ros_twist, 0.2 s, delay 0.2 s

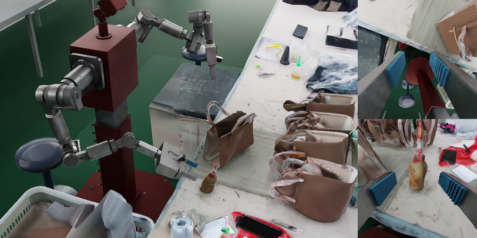R 477 -182 106, 85 23 -47, 26 -96 0, 74. L 400 324 293, 15 -8 -98, 35 -93 13, 41. Camera 885 -1471 1295, -29 77 -56, 94 35 0

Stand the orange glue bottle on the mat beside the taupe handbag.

right_twist: {linear: {x: 0.048, y: 0.016, z: -0.030}, angular: {x: -0.01, y: 0.01, z: 0.00}}
right_gripper: {position: 0.074}
left_twist: {linear: {x: 0.000, y: 0.000, z: 0.000}, angular: {x: 0.00, y: 0.00, z: 0.00}}
left_gripper: {position: 0.041}
